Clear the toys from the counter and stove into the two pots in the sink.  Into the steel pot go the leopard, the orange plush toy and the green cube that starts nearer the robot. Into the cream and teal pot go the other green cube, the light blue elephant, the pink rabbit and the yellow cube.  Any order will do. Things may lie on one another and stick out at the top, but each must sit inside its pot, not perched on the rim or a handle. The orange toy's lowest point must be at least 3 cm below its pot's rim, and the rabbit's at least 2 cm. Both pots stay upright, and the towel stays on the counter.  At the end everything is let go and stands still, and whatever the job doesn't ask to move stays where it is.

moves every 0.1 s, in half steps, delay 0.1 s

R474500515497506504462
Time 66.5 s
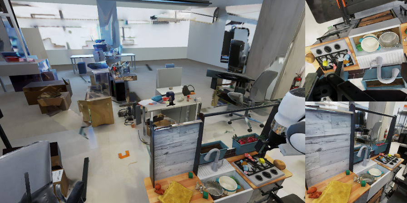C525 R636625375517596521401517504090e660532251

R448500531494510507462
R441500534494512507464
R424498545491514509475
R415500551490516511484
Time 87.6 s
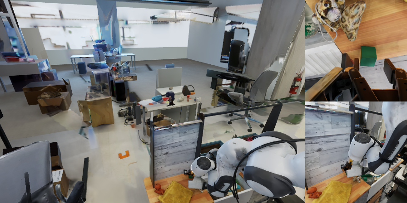C525 R572732436503587549400500505044e598595338

R502540523502502499500
R499538522
R498536519
R497532517502502499500
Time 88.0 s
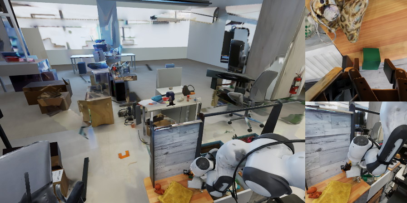C525 R572736439503587549400500507044e600598341

R497530517
R499528516
R499528516502502499500
R499524512
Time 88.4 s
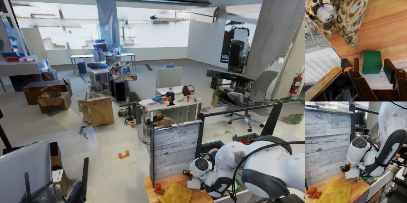C525 R572739441504587549400500508044e600602342

R497520508
R495514504
R497512504
R499510503
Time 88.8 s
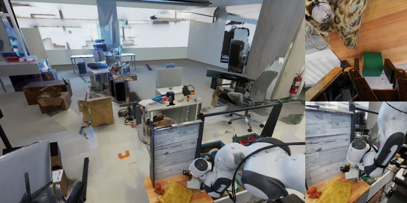C525 R572740442504587550400500508044e601604342

R499510503
R500508500
R500506500
hold
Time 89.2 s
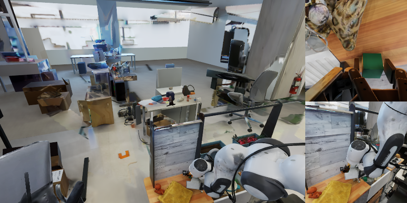C525 R572741442504587550400500509044e601604342

hold
hold
hold
hold
R501498502500500500460
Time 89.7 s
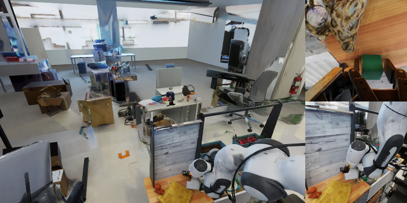C525 R572741442504587550400500508044e601605342

R500498500500500500460
R500498500500500500460
R500498500500500500469
R502498499500500500471
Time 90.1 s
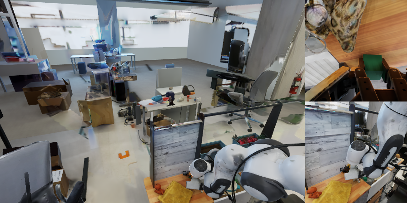C525 R572741442504587550400500508030e600605342

R502498499500500500471
R502498499500500500471
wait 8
R499472483
R498444468
R520416449498502501490
R543394431496504502490
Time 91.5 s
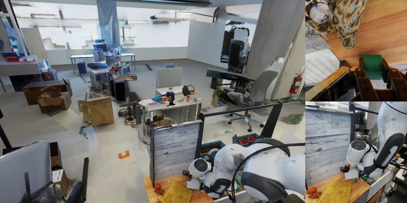C525 R572738441504586551400500507030e599600340

R574414437493508503490
R596440446489510505490
R606464457487510506490
R609482469486508507490
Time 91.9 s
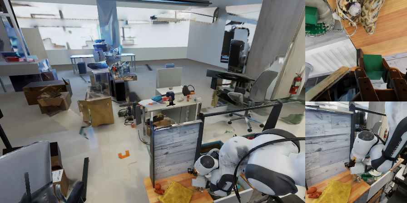C525 R583728435506587548401500512030e600589338

R604488478486506507490
R596490484484506508490
R559490485488502508490
R554486488488502508490
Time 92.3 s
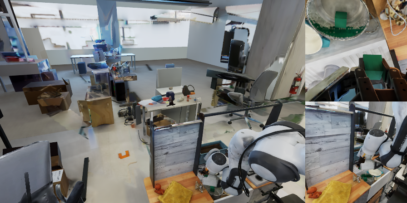C525 R600728434508590543401501517030e606584343

R558486491488502508490
R568488490486502509490
R552490493490502507490
R560488496490502507490
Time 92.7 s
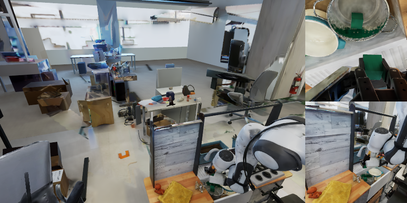C525 R611728434508592539402500519030e615581349

R564488499490502507490
R572488497488504508490
R555488499490502507490
R561486503485504505490
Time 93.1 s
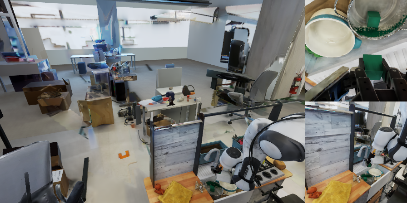C525 R622728435506594535402499521030e625578354

R565486503482506504490
R548486504484504503490
R552484513484506503490
R557488518482506504490
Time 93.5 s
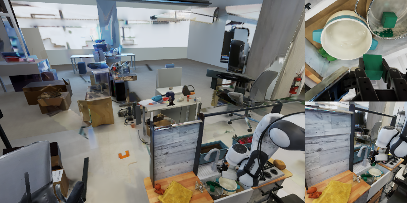C525 R631728434507596527403500525030e639575358

R558510524484504503490
R563530530490502502490
R555540532
R538568529
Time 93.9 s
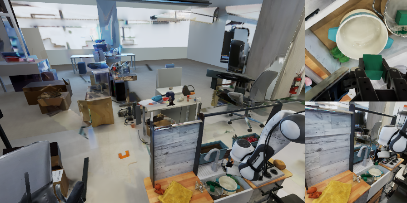C525 R642729436506598520404501527030e650576361

R519588526
R504600527
R499602531
R498596534
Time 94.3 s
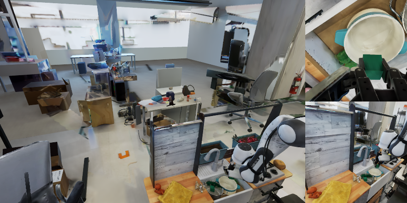C525 R645741436507598518404502527030e652585364

R499584536504502505490
R499570536506502504490
R500548533506502504490
R498540529506502504490
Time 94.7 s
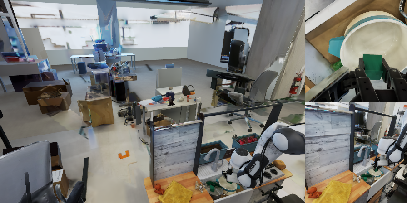C525 R645751437507598517404503526030e652594366

R500534529506502504490
R499532527506502504490
R500530524504502505490
R502530523504502505490
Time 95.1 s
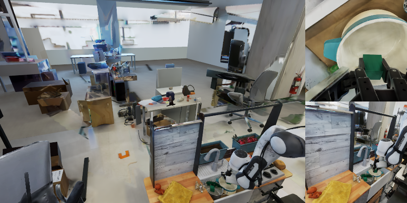C525 R645754438507598518404502527030e652599366

R501530522504500505490
R501530522504500505490
R499526521504502505490
R496520520504502505490
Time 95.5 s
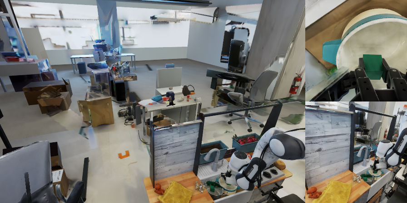C525 R646757439508598518404503526030e652601367

R495514518504502505490
R495510518504502505490
R495508518504502505490
R494508516504502505490
